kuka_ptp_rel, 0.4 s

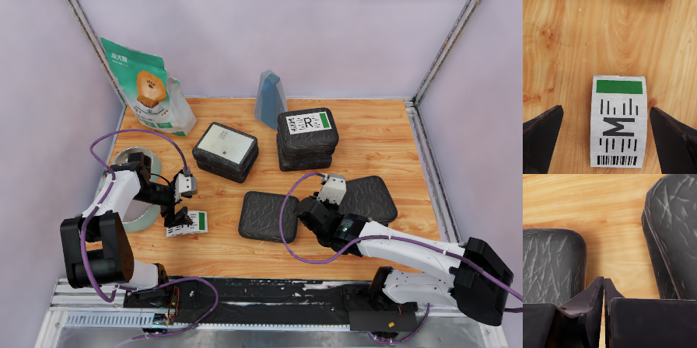R joints 57 67 36 -23 41 54, 226 -127 95, 80 2 -61, -10 -98 -16, 0. L joints 9 82 51 -60 48 90, 234 239 85, 10 -73 -67, -99 -16 2, 84. Camera -156 6 947, 51 2 -86, 2 -100 -1

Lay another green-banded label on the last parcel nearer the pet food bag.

R: PTP_REL {A1 2.25, A2 1.15, A3 -1.74, A4 1.13, A5 1.47, A6 2.45}
L: PTP_REL {A1 1.60, A2 -0.40, A3 -1.30, A4 -0.76, A5 -0.42, A6 2.80}
L: GRIP(84.8)
